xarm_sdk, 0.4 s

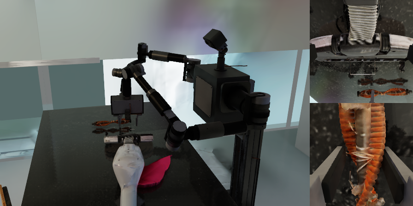R 580 -281 35, 17 16 -97, -12 -98 -18, 30. L 592 92 175, -5 -28 -96, 99 -16 -1, 78. Base. Head 0 40. Camera 826 1521 812, -24 -91 -34, -97 25 0
right.set_servo_cartesian([580.0, -280.8, 35.4, -169.6, -8.7, -8.4])
right.set_gripper_position(308)
left.set_servo_cartesian([591.9, 91.6, 174.6, -179.7, 16.7, 80.7])
left.set_gripper_position(812)
base.move(0.0, 0.0, 0.0)
head.move(0.0, 40.1)

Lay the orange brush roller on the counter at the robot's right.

right.set_servo_cartesian([578.8, -281.6, 26.4, -169.8, -8.6, -8.3])
right.set_gripper_position(195)
left.set_servo_cartesian([591.9, 91.7, 174.6, -179.8, 16.7, 80.7])
left.set_gripper_position(805)
head.move(0.0, 40.0)
